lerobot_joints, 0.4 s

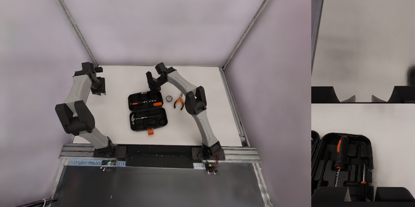R joints 32 143 131 -55 -42 -65, 425 58 59, -11 72 -68, 97 23 9, 9. L joints 13 97 82 -53 2 5, 348 386 128, 39 6 -92, 14 -99 0, 30. Camera -123 14 843, 49 1 -87, 2 -100 0
{"right_j1.pos": 31.9, "right_j2.pos": 142.9, "right_j3.pos": 130.6, "right_j4.pos": -54.7, "right_j5.pos": -42.3, "right_j6.pos": -64.8, "right_grip.pos": 12, "left_j1.pos": 13.2, "left_j2.pos": 96.6, "left_j3.pos": 82.4, "left_j4.pos": -52.8, "left_j5.pos": 2.2, "left_j6.pos": 4.9, "left_grip.pos": 41}

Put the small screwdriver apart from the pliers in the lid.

{"right_j1.pos": 31.9, "right_j2.pos": 143.6, "right_j3.pos": 130.8, "right_j4.pos": -54.5, "right_j5.pos": -43.1, "right_j6.pos": -64.8, "right_grip.pos": 5, "left_j1.pos": 13.2, "left_j2.pos": 96.6, "left_j3.pos": 82.4, "left_j4.pos": -52.8, "left_j5.pos": 2.2, "left_j6.pos": 4.9, "left_grip.pos": 41}
